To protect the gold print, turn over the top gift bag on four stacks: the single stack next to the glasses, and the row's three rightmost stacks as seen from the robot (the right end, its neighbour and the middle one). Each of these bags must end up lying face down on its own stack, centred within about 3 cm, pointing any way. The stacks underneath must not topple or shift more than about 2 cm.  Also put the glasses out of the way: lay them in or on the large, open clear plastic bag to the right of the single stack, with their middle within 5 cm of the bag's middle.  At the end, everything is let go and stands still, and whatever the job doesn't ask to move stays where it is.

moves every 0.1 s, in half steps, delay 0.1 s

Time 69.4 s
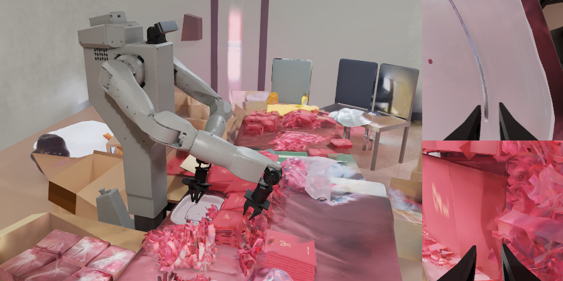C520 R533698587459590513586543472025e455611590 L479722658478594473421499561018e509647779

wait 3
R515486495500500500506 L500472500
R530472489500500500506 L502446499
R531440493 L502416499
R524412502 L509402497
R518402502 L513402502
R516404490 L513408506e551432501
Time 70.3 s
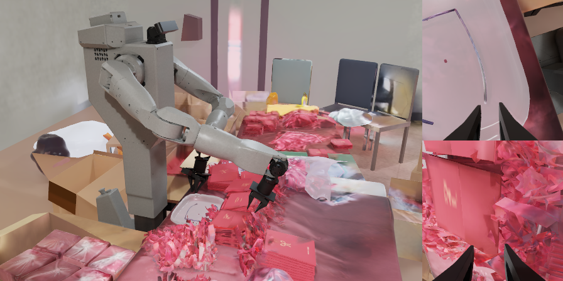C520 R539684588459590512586543474030e457606590 L478705659477594473421498561018e514641780

R510428486 L512428509e562416495
R507448489 L515438507e562410490
R503476497 L519456500e540440492
R497494499 L516476496
R496502501 L506496498
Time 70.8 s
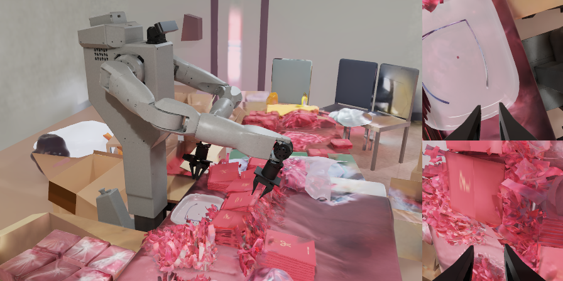C520 R541672585460591511587541472030e458599588 L481692659478593472420499561018e523628779

R494504502 L497504503
R494504502
R494504502
R496504501
hold
